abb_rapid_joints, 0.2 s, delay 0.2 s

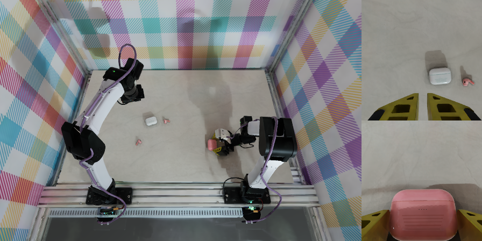R joints -5 104 40 -31 -58 -94, 241 -183 16, 2 84 -54, 100 -3 -1, 60. L joints -21 104 106 -72 -12 -30, 393 197 208, 36 9 -93, 22 -98 -1, 7. Camera -150 -24 942, 50 1 -87, 0 -100 -1
T_ROB_R: MoveAbsJ [-4.6,103.5,39.9,-31.3,-57.7,-94.4], vmax, fine, tool0;
T_ROB_R: g_MoveTo 59.8;
T_ROB_L: MoveAbsJ [-20.7,104.5,105.7,-72.5,-12.2,-30.5], vmax, fine, tool0;
T_ROB_L: g_MoveTo 7.1;

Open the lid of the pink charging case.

T_ROB_R: MoveAbsJ [-4.6,102.7,40.2,-32.4,-57.8,-94.4], vmax, fine, tool0;
T_ROB_R: g_MoveTo 19.2;
T_ROB_L: g_MoveTo 6.9;
